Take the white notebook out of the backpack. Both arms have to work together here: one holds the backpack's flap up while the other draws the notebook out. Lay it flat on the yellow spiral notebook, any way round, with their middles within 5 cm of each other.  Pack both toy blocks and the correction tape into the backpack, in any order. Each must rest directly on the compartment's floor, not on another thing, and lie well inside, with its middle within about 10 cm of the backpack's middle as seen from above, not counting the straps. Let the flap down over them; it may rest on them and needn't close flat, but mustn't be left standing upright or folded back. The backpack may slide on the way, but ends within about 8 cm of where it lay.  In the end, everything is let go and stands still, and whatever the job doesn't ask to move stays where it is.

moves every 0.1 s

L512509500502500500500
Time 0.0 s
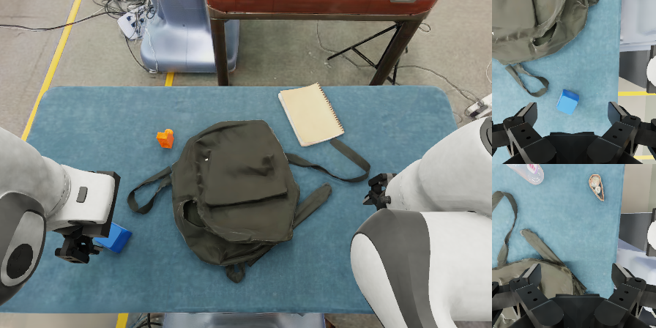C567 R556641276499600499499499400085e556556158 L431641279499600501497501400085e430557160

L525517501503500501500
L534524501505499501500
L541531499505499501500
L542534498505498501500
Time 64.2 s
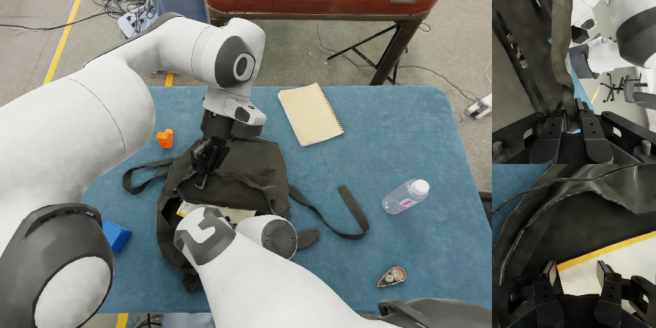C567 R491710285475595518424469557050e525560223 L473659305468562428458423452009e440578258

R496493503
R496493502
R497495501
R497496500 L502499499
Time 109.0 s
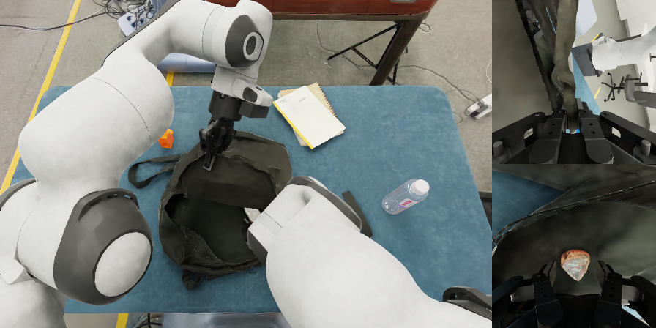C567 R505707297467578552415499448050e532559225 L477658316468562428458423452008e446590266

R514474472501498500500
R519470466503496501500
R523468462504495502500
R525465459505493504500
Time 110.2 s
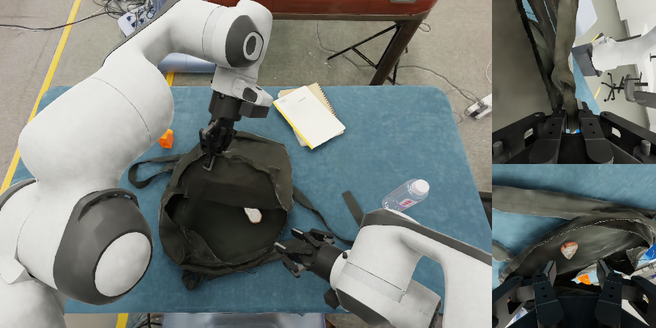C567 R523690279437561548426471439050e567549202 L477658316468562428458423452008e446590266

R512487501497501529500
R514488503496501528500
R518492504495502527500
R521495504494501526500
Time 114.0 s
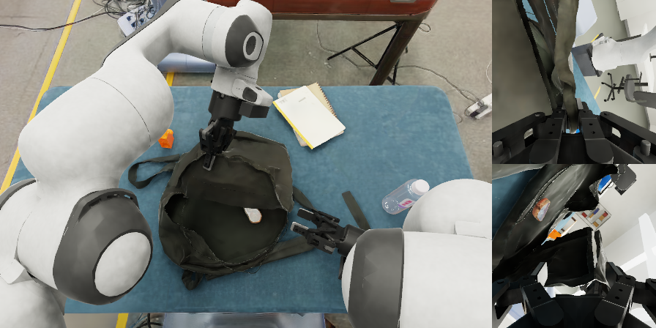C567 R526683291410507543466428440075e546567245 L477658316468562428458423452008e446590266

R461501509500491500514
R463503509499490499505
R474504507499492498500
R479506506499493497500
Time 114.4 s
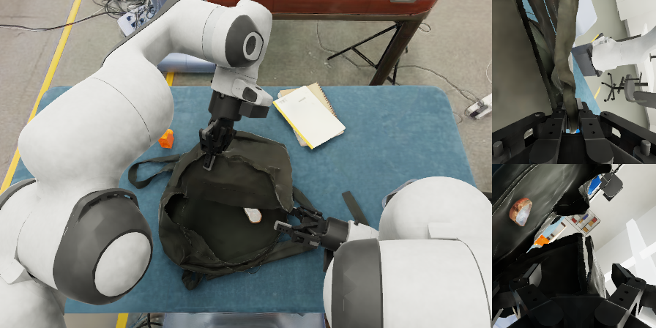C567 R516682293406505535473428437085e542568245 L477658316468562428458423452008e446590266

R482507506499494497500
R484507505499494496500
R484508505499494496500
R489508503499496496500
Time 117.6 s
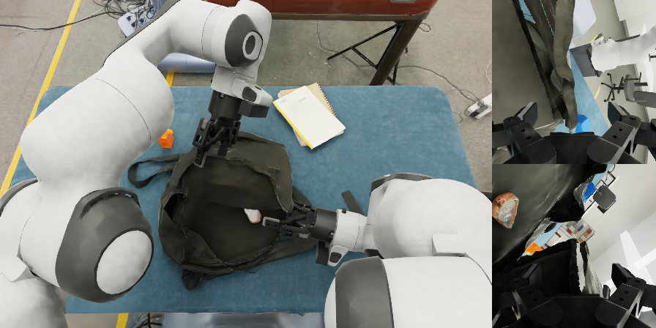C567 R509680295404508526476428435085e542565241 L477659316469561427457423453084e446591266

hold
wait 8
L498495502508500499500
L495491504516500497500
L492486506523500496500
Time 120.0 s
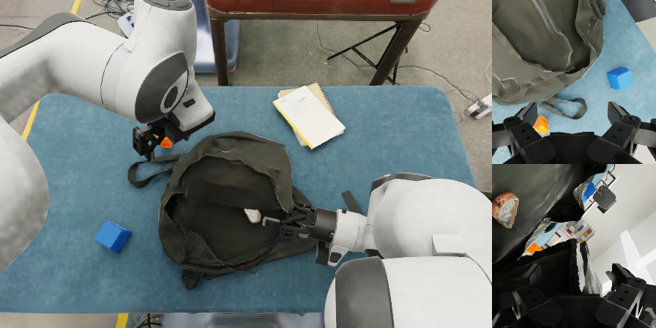C567 R509680295404508526476428435085e542565241 L453650321479597485428474435084e435552220

L451515467510526497500
L451514468510526497500
L451513468510527497500
L453515468510527496500
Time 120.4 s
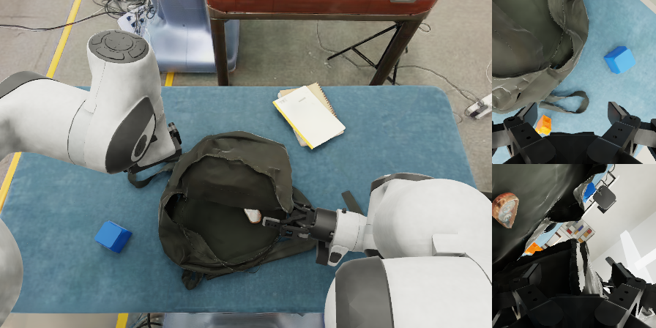C567 R509680295404508526476428435085e542565241 L442654315481598498413482454084e437549205

L454516467510527496500
L456520466510527496500
L458524465510527496500
L462528465510526496500
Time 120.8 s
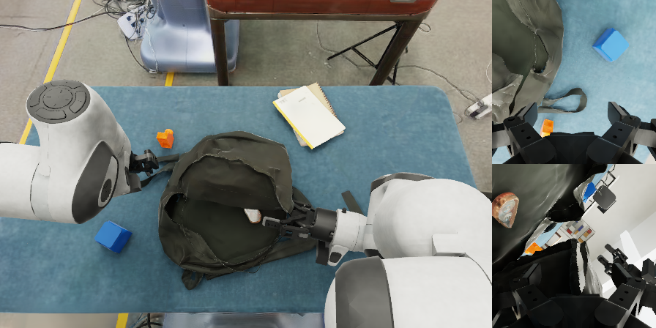C567 R509680295404508526476428435085e542565241 L430660308488599510403490476084e438549194

L465530465510525496500
L475523471509520498500
L478525472508519498500
L479526473508520498500
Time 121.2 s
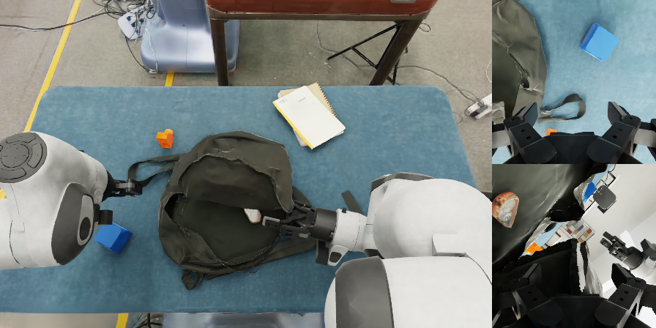C567 R509680295404508527476428435085e542565241 L422667301494598518400495495084e436549189

L482524476508518497500
L479528473508518497500
L478530472508520497500
L481528475507518498500e468501494
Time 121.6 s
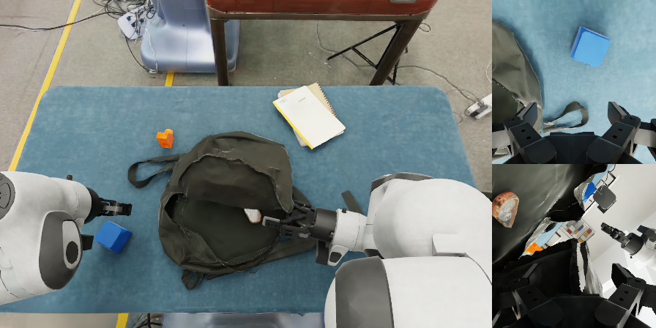C567 R509680295404508527476428435085e542565241 L415675295501597524401498512084e430549187

L481530474507518498500e453503495
L483530476507518498500
L485530478507518497500
L491524482505515498500e449510495
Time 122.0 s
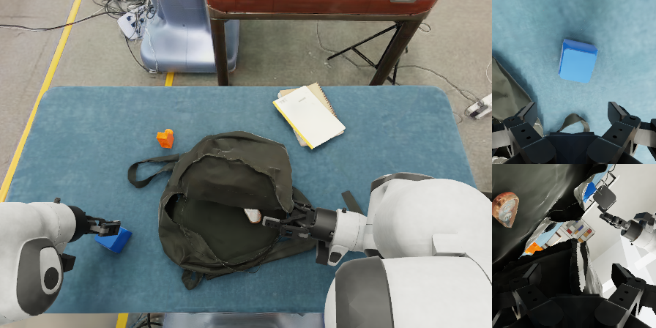C567 R509680295404508527476428435085e542565241 L408683289506596528403499526084e417550187

L495521484505514498500e454511495
L499517487505512497500
L503513489505510496500
L505510490505510496500
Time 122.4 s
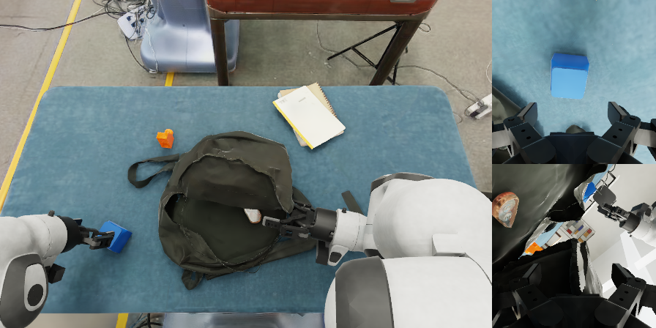C567 R509680295404508527476428435085e542565241 L404688286510596528406499535084e407552187

L506508491505509497500
L507507493505508497500
L507506494505508497500
L507506494505508497500
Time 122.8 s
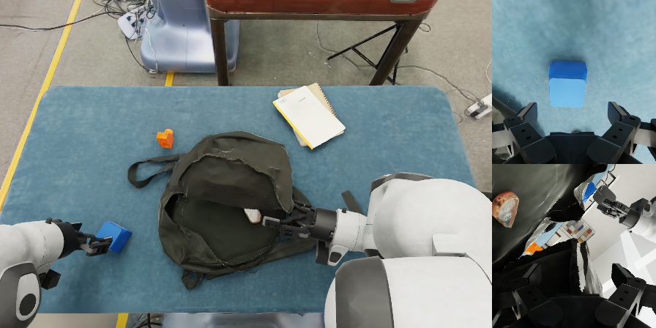C567 R509680295404508527476428435085e542565241 L402691283512595529408500540084e401554186

L507506494505508497500
L508503497505506497500
L509500499505505497500
L510498501504504498500
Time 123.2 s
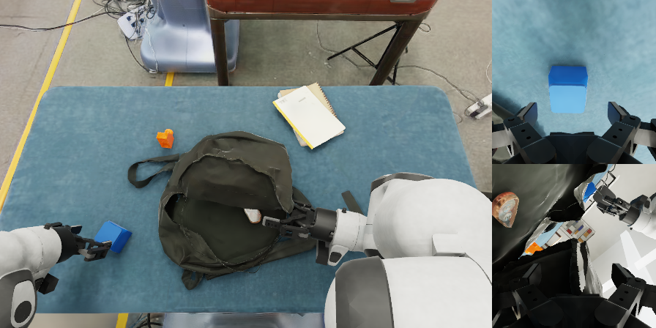C567 R509680295404508527476428435085e542565241 L402693282514594530409500542084e398556184

L510498501504504498500
L509498501503503498500
L509499501503503499500
L508499500503503499500
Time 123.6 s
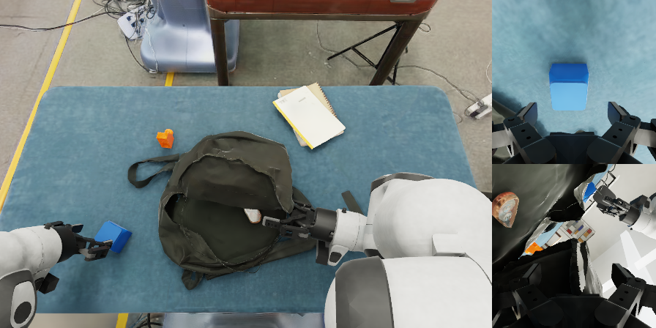C567 R509680295404508527476428435085e542565241 L403692283515594531410500544084e397557184

L507500499502502499500
L505501498
L503501498
L501500499
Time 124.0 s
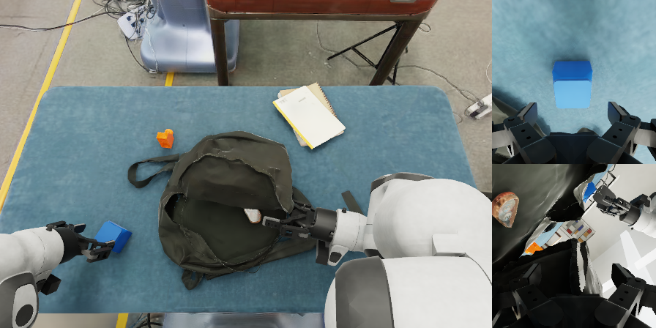C567 R509680295404508527476428435085e542565241 L404692283516593532411500545084e396557183

hold
hold
hold
L500510502
L501520504
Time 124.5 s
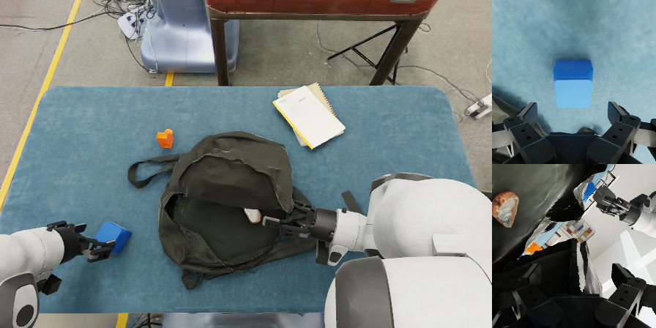C567 R509680295404508527476428435085e542565241 L405693283517593533411501545084e395557185

L502528505
L500532505498500502500
L495523506498500504500
L490519508498500506500
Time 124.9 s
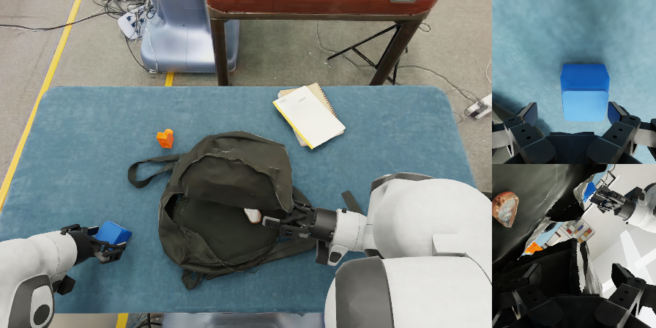C567 R509680295404508527476428435085e542565241 L409701283521592533411504546084e391559197

L488516509499499506500
L488515508499498505500
L490510507499499504500
L491507508499499504500
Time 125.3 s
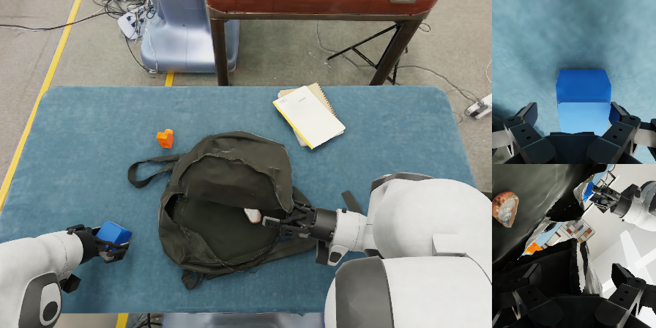C567 R509680295404508527476428435085e542565241 L408706284520593532411503546084e392559207

L490506508500499504500
L491507507500498504500
L493508506499499503500
L494509505498499503500
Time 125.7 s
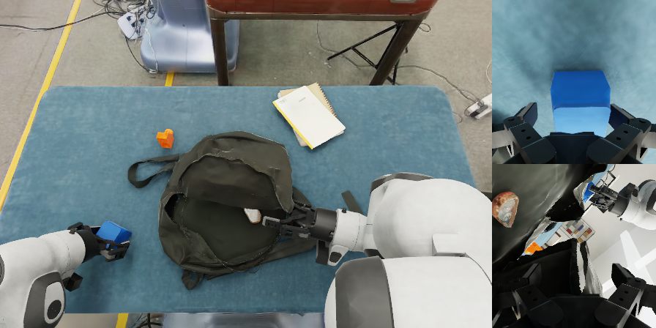C567 R509680295404508527476428435085e542565241 L408708285519592533411501546084e392560212

L494507504498499503500
L494504504498498502500
L494502503498498502500
L494501503499498501500e506499508
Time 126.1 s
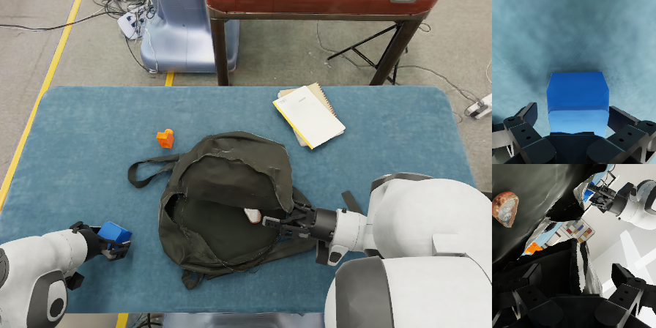C567 R509680295404508527476428435085e542565241 L407710285518593533412501547084e392561216

L494500503499498501500e506499508
L494500503499497501500
L495499504499497502500
L497498503
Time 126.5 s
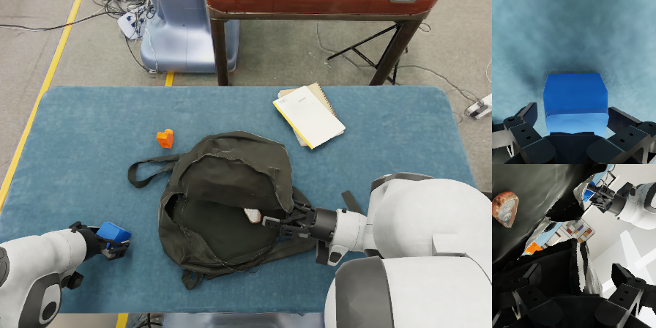C567 R509680295404508527476428435085e542565241 L406710286517593532411501545084e393561218

L499497502e505497499
L499497501e503498497
L499498499
L500500494
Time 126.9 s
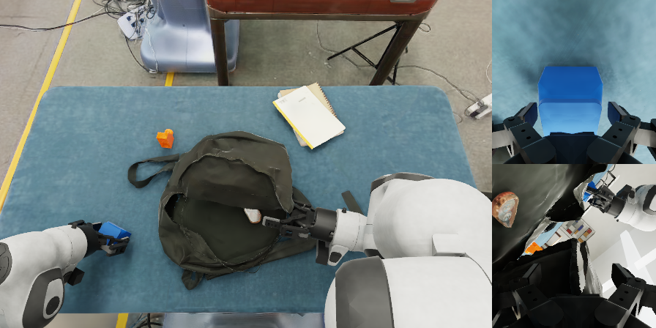C567 R509680295404508527476428435085e542565241 L406709287516593533410500543084e394560218

L500501493
L500501495
L501501498
L501500500
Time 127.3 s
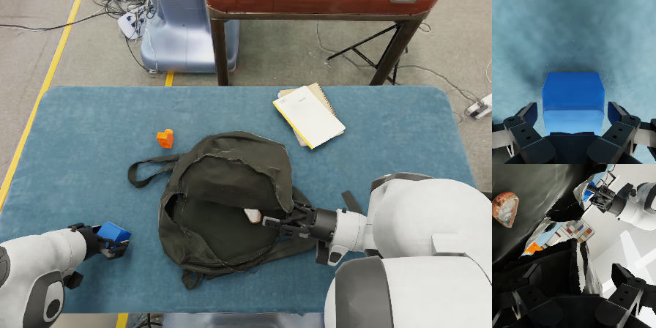C567 R509680295404508527476428435085e542565241 L406710285516593532410500544084e394560217

hold
hold
hold
hold
hold
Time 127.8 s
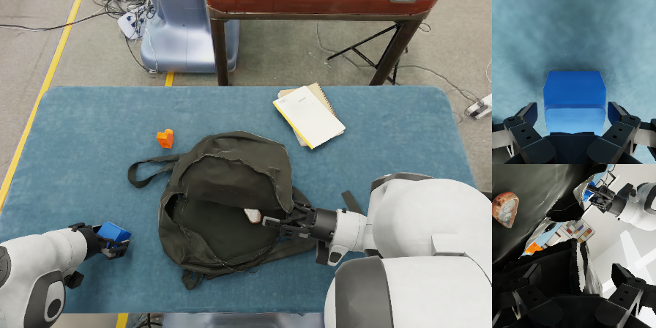C567 R509680295404508527476428435085e541565241 L406710286516593533410500544084e394560217

L499500501500500500460
L499500501500500500460
L499500501500500500460
L500500501500500500460
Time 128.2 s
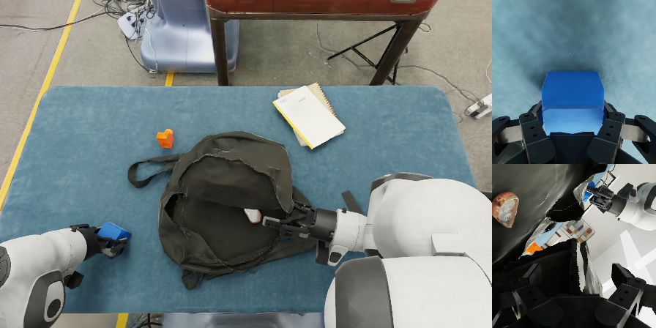C567 R509680295404508527476428435085e541565241 L406710286516593533410500544061e394560217

L500500501500501500460
L500501501499501500460
L500501501500501500460
L500500501500500500460
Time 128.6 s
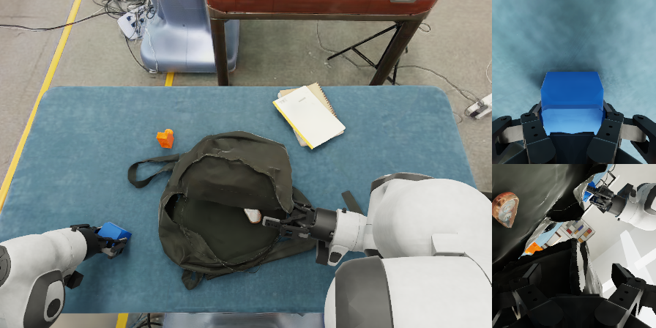C567 R509680295404508527476428435085e541565241 L406709286516593532410500544060e394560217

hold
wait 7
L500483500
L500466500
L500451501499498500490e481497404
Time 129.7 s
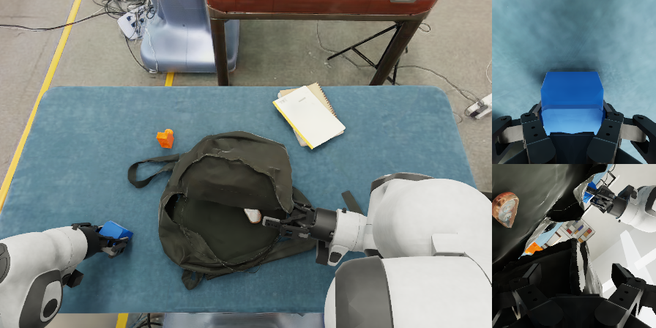C567 R509680295404508527476428435085e541565241 L408707286517594531411501546060e394559212

L497441501499496500490e479503385
L503439505498491501490e487502395
L511437511497486502490e494502407
L521440516494480503490e505498432
